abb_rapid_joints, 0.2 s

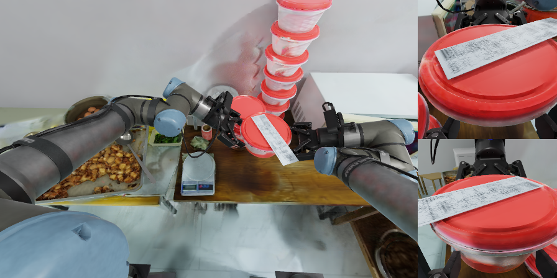R joints -95 -91 -126 -42 155 -77, 452 -236 270, 18 90 -39, 98 -20 -1, 88. L joints -97 -101 -103 -71 35 96, 474 -114 270, -17 -82 -54, -98 20 1, 88. Camera 80 -4 767, 60 4 -80, 4 -100 -2
T_ROB_R: MoveAbsJ [-95.0,-91.1,-125.6,-42.1,155.0,-77.0], vmax, fine, tool0;
T_ROB_R: g_MoveTo 87.6;
T_ROB_L: MoveAbsJ [-97.3,-101.0,-103.0,-71.0,34.6,95.9], vmax, fine, tool0;
T_ROB_L: g_MoveTo 87.6;

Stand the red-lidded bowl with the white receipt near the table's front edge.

T_ROB_R: MoveAbsJ [-95.4,-91.5,-126.7,-41.9,155.2,-79.1], vmax, fine, tool0;
T_ROB_L: MoveAbsJ [-97.7,-100.7,-105.3,-67.1,34.6,94.1], vmax, fine, tool0;
